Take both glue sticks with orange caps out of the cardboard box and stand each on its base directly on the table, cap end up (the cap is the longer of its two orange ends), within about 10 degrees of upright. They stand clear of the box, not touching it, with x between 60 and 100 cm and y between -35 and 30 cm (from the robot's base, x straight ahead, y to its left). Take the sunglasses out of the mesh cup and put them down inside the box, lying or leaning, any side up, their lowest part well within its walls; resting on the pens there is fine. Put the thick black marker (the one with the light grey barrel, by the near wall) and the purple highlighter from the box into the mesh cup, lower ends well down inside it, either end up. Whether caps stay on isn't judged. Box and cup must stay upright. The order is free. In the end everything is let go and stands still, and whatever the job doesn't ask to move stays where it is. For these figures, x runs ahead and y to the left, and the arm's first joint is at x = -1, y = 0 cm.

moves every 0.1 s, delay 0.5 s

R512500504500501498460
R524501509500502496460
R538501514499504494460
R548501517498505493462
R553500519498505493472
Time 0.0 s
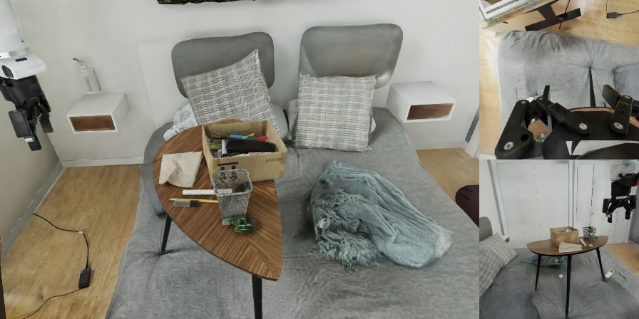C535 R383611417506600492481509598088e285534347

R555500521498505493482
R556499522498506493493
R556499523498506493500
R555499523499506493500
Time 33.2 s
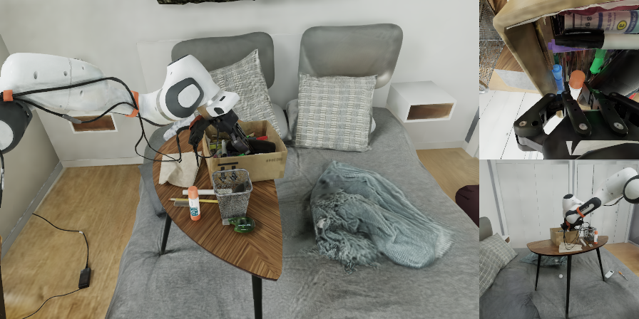C535 R511646459556582493495512599028e378577395

R504494504
R503495503
R502497502
hold
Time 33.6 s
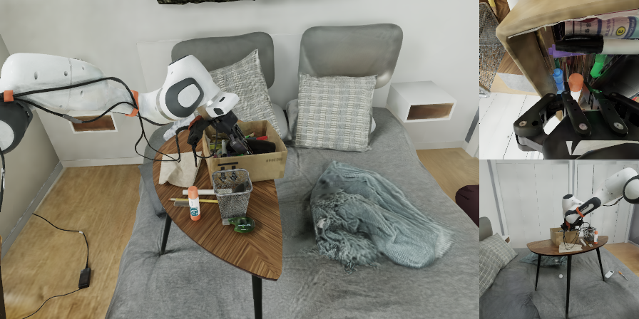C535 R510648459555583492496512599028e378577395

hold
hold
hold
hold
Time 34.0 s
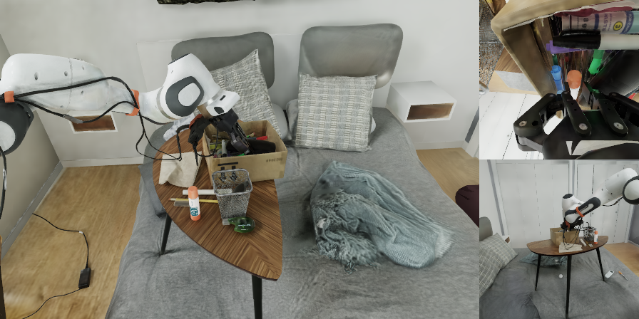C535 R511646460556583492496512599028e378578395

hold
R500502500
R500503498
R499505498
R499505498
R499505499
R500505501
R500504501
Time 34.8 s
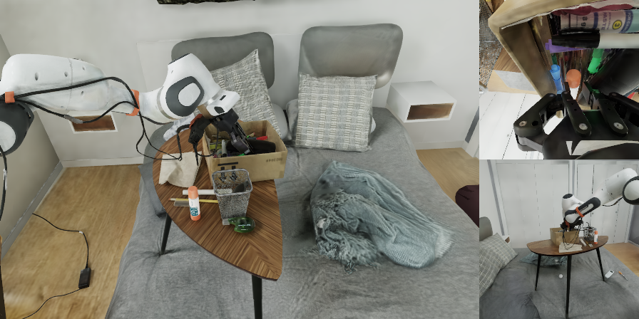C535 R511647460556583493496511599028e378578395

R500504501
R499505501
R499507501
R499509501
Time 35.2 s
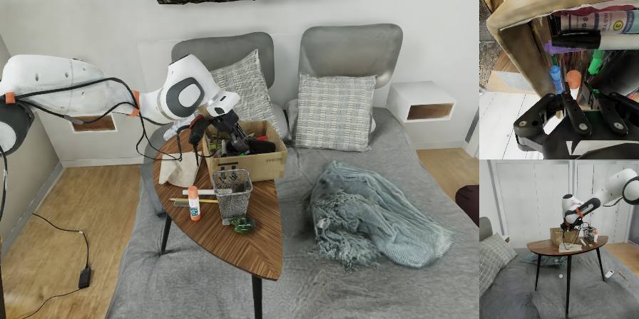C535 R511647460556583493496511599028e378578395

R499510501
R499509501
R499507502
R499505502
R499502502
R499502502
R499502502
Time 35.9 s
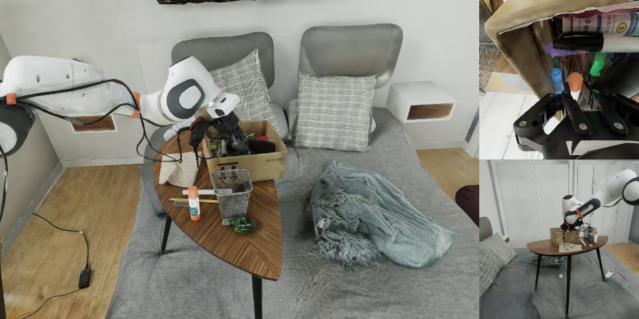C535 R511648459556583493496512599028e379579395

R499502502
R499502502
R499502502
R498502501
R498502501
R498502501
R498502501
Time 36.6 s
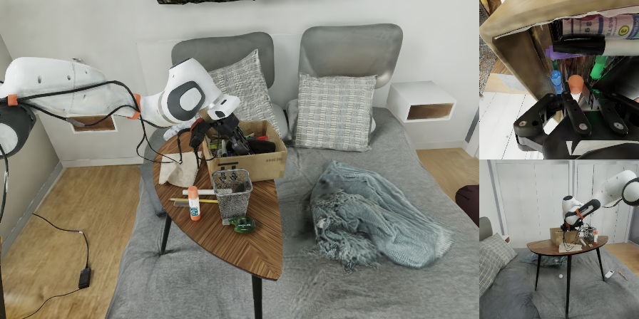C535 R511649459556583493496511599028e379579395

R498502501500500500487
R498502501500500500487
R497502499499500500490
R497502499499500501491
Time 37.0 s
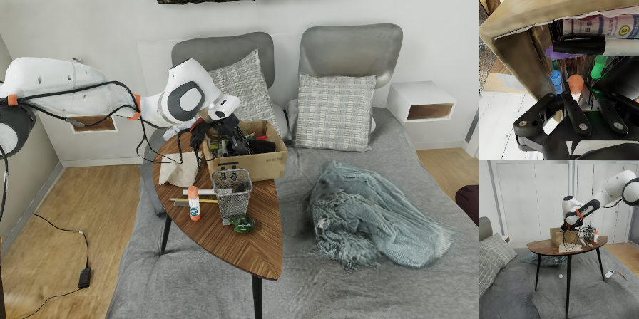C535 R512649460556583493495511599028e379579395

R497502499499500501491
R497502499
R497502499
R497502499
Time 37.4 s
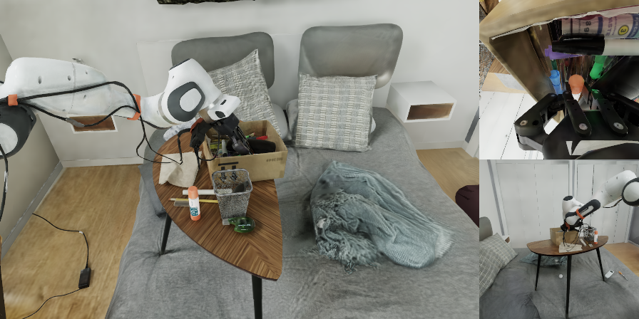C535 R512649460556582494495511599025e379579395

R497502499
R497498500
R498495501
R495484502
R492473504
R485457503501502502490
R479443500502503503490
R472430493504506505490
R467425484506508508490
R472442481505508507490
R480462481503506506490
R487481484502504505490
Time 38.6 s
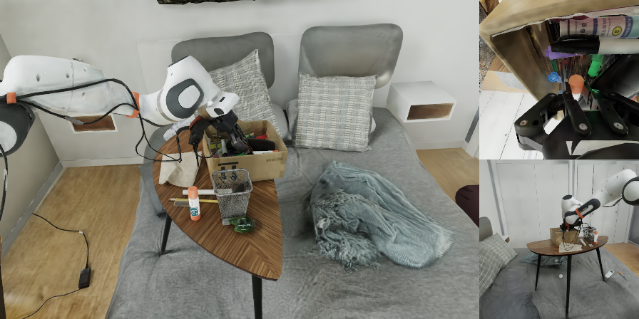C535 R510645462557582494495511599025e377576395

R492493486501503504490
R495495488501502503490
R497492489501502503490
R498489491
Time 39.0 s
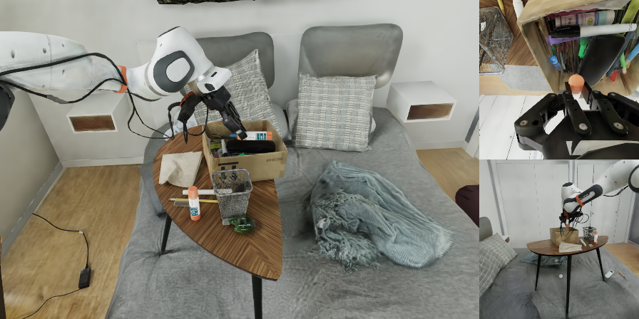C535 R504629462554584495499506600025e373568393

R498489494
R498493497
R498498500
R499502501
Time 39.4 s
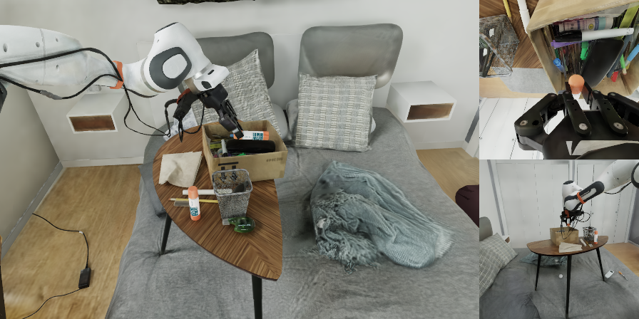C535 R502629460552585495500506600025e372565392

R501503501
R502502500
R502501501
R502500501
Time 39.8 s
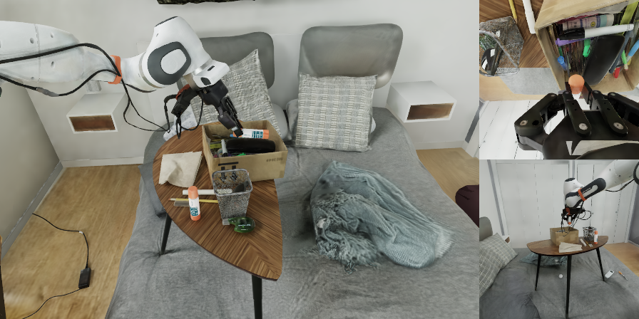C535 R502625458550586495503504600025e372563391

R503500501
R503500501
R503500501
R503500501
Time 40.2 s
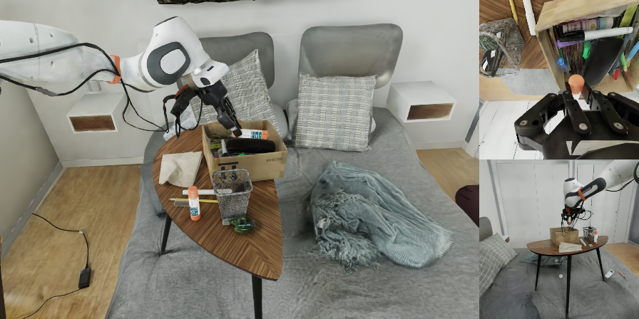C535 R501626458550586495502505600025e371563391

R500497496503503502490
R498494492506506504490
R494488485510511508490
R491481480513514511490
R487476478515517513490
R485474478516518514490
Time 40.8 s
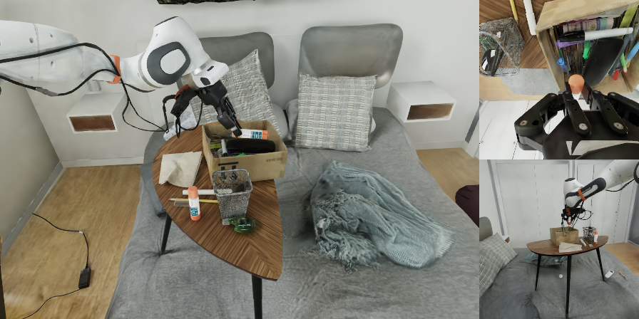C535 R501626458550587495501505600025e371563390

R483475478516519514490
R483478478516520515490
R484480477516520515490
R486482475516520515490
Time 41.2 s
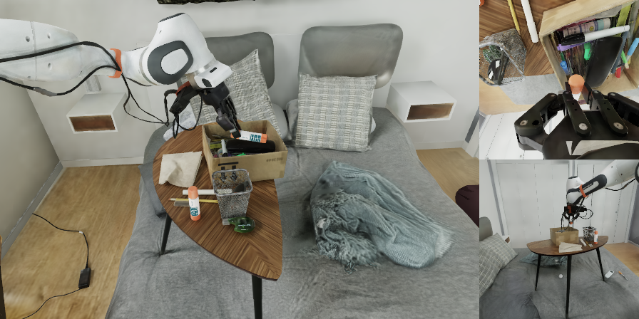C535 R500623453540591500512495599025e372562387

R487484472516520515490
R488485470516521515490
R489487466516521515490
R489489464516521515490
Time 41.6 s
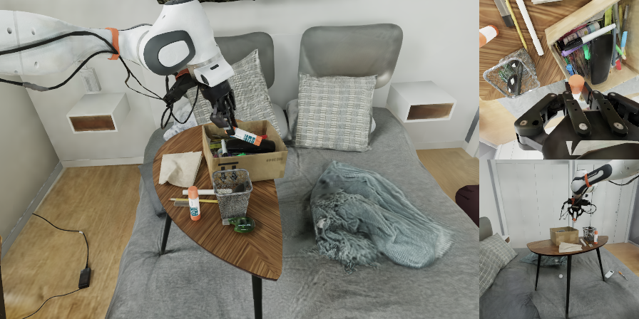C535 R496618447529595508527484595025e372559382

R490493460516521516490
R490496457515521516490
R490498454515521517490
R490499453515521517490
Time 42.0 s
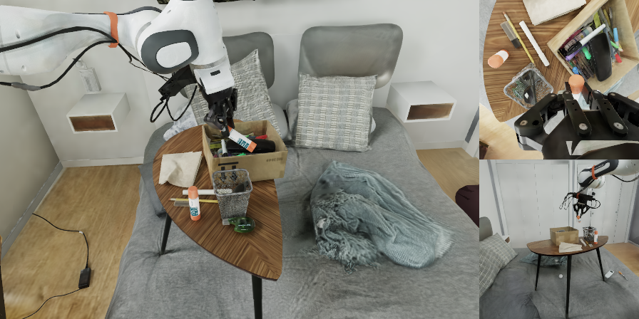C535 R494613439516597520546474585025e373557376

R490499453515520517490
R491499453515520517490
R491500454515521517490
R491500454515521518490
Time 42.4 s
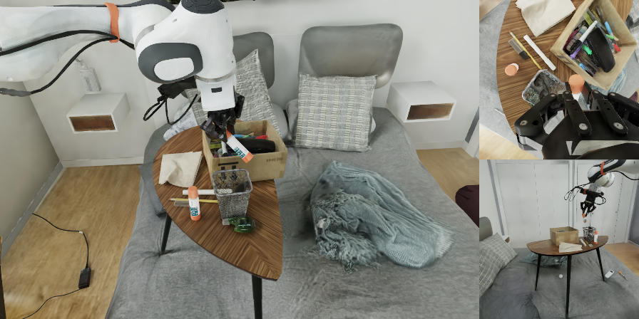C535 R494611425506593536566469569025e374555367

R491501455515521518490
R491502456514520518490
R492509460514520518490
R493517465515520519490
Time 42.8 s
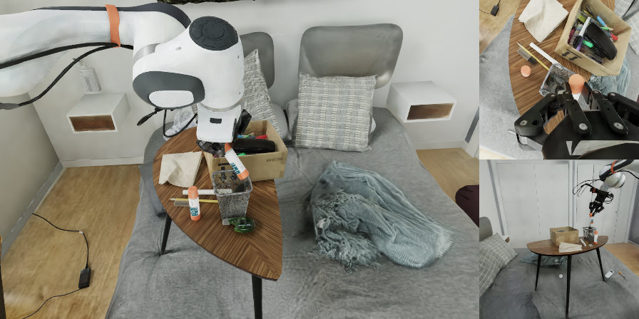C535 R494611412500587549579470553025e374554359

R495530475514519518490
R497542484513518518490
R498543491511516515490
R501546497509515514490
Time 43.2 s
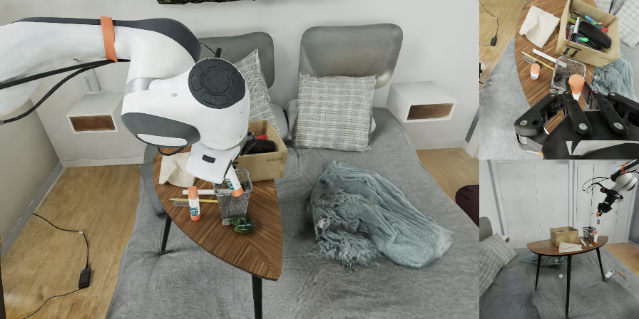C535 R493611396497577564592476532025e374555350

R503546499508515513490
R504544500507514512490
R504540499506513511490
R504534499504511509490
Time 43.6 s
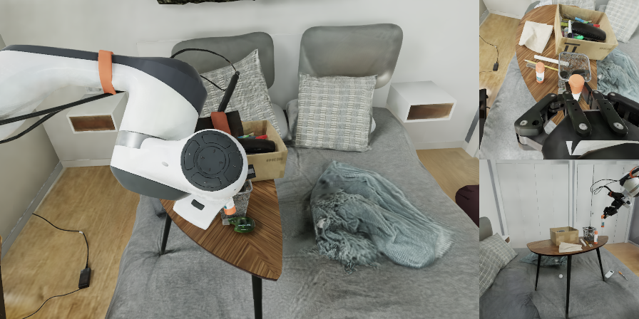C535 R492620389497566575598487516025e375556345

R503528499502509507490
R503522499501508506490
R503518499501506505490
R503516499500506504490
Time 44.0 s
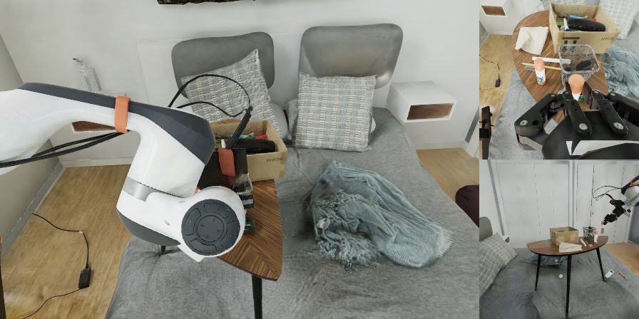C535 R492631388498559581600494507025e377559343

R503514499500505504490
R503514499500505503490
R503515499499505503490
R503516498499505503490
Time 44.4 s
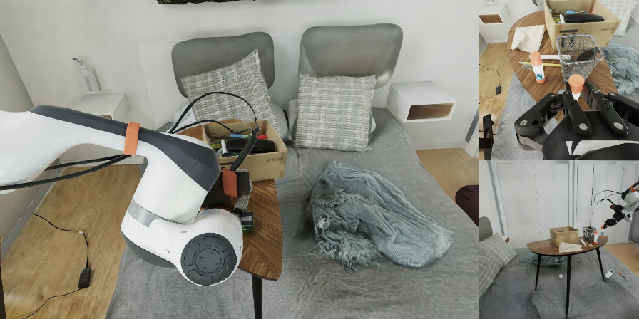C535 R492639388499556583600499502025e379562342

R502513498499504502490
R502510499499504502490
R502508499499504502490
R502507499499503502490
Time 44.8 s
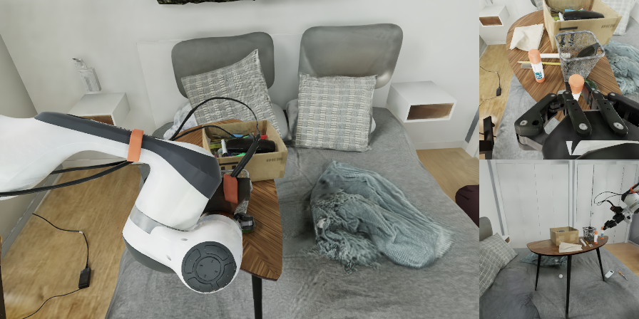C535 R492641388500555583600500501025e379562341

R502506499499503502520
R502506498499503502520
R502506498499503502518
R501505499499503502508
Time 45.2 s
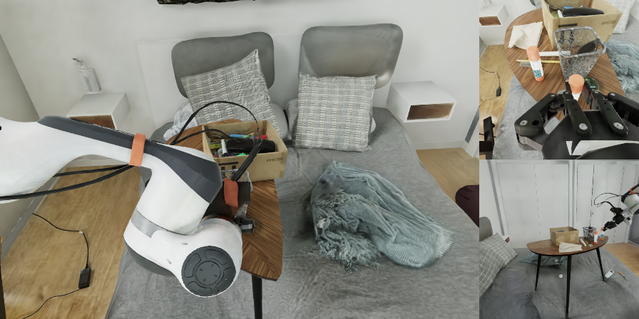C535 R492643388500556583600500500025e380563341

R500503499
hold
hold
hold
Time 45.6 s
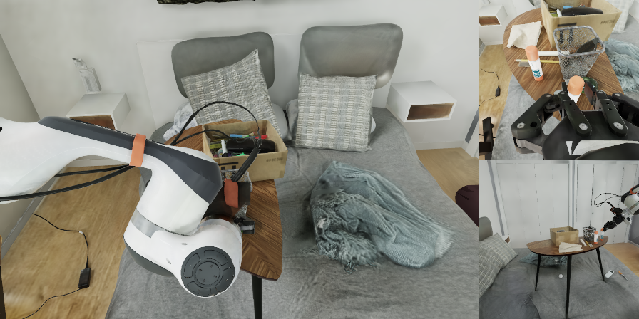C535 R493643388501556583600500499041e380563341

hold
hold
hold
hold
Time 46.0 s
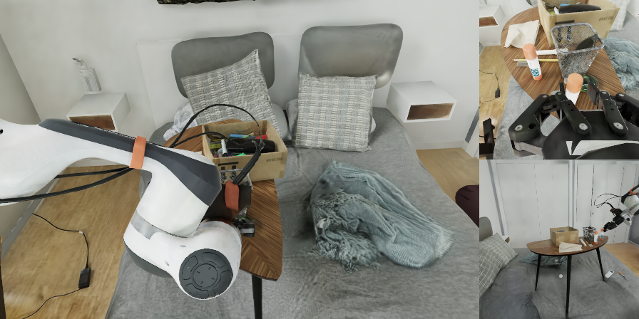C535 R493645388502556583600502497044e380563341

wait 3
R499488497
R499478495
R499465496495496498493
R497456499491492496493
R496460507487487494495
R497468513484485493500
R498480518481484493500
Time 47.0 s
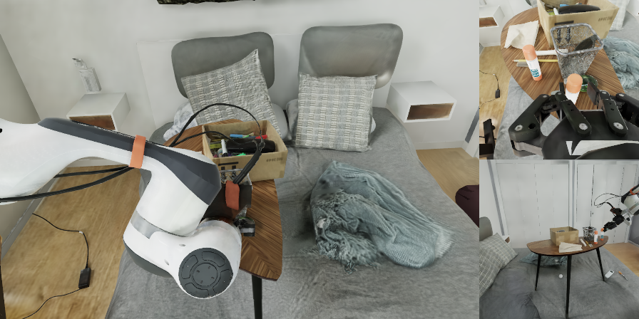C535 R493644388502556583600502496044e379562341

R498488520480483493500
R499493519480483493500
R499494516480483493500
R500495515480483493500
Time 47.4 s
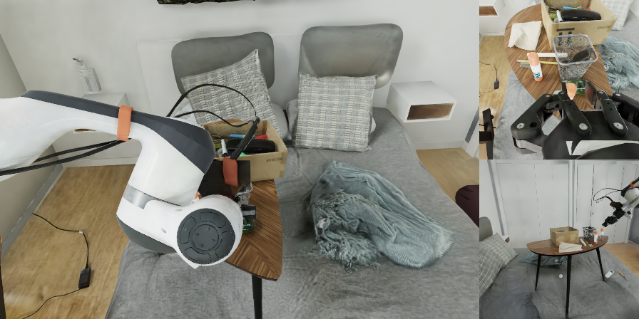C535 R494633387501563577600496502037e377559343

R499495514480483493500
R499497514479483492500
R499498515479483492500
R500500515479482492500
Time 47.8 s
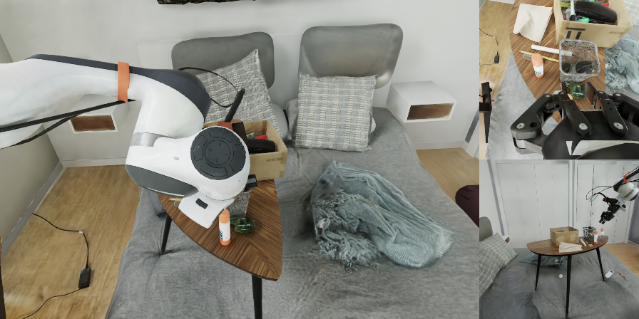C535 R493627394497579561597488521037e376557350

R501502516479482492500
R503505516479482491500
R504507516479481491500
R505509517479481491500
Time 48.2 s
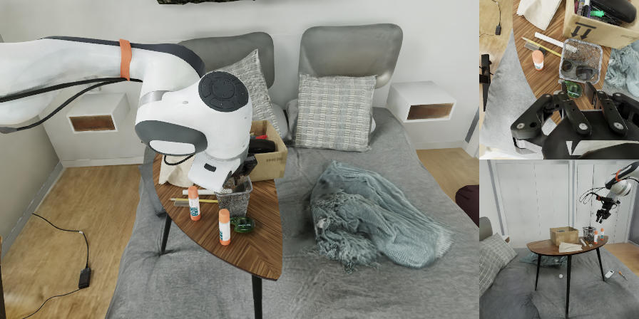C535 R493626400497590543591485538037e376556357

R506510517479481491500
R507511516481482491500
R507511514483484492500
R507512511485486494500
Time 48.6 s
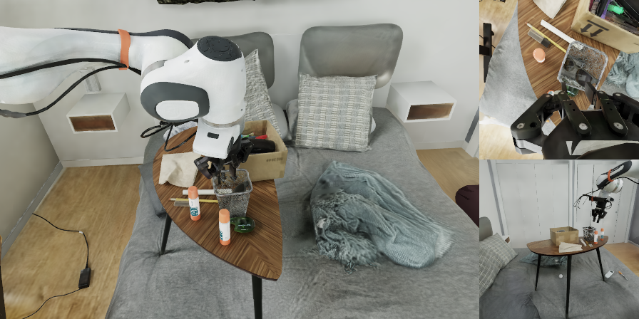C535 R493626405499597526584487552037e375556363

R506512505489489496500
R505512503491490497500
R505512503491491497500
R505512503491490497500
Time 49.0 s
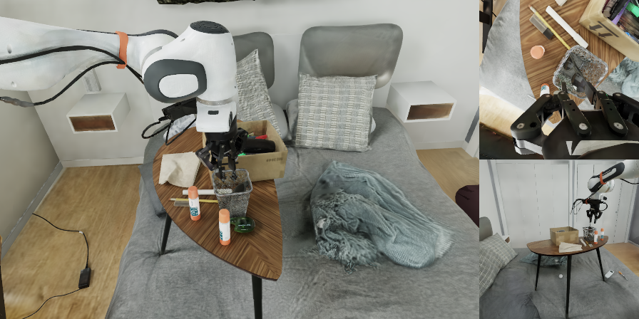C535 R494626412507600505573492568037e374556371

R504512506490490497500
R504512507490490497500
R503511505492492498500
R503510502495494499500
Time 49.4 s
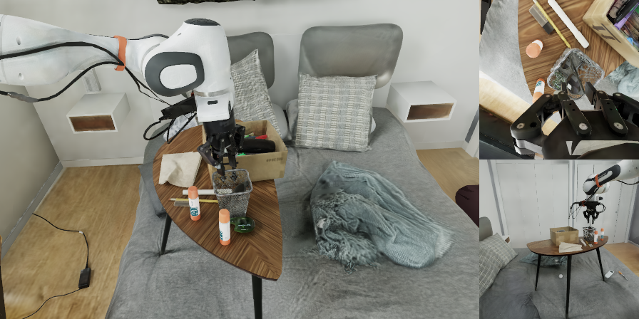C535 R494627414512599496568495574037e373556375

R503509498496495500500
R503508496497496501500
R503508496497496501500
R502508498498496501500
